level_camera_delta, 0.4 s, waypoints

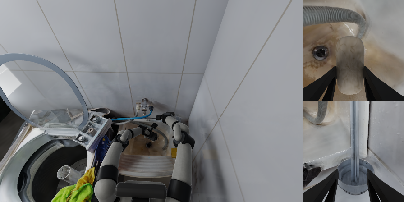R 152 1011 668, 22 91 34, 11 -37 92, 45. L 12 1160 586, 43 89 17, 79 -28 -55, 41. Camera 1108, -1 75 66, 100 1 0

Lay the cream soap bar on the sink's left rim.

R517556525499499499501 L360459481509486523490
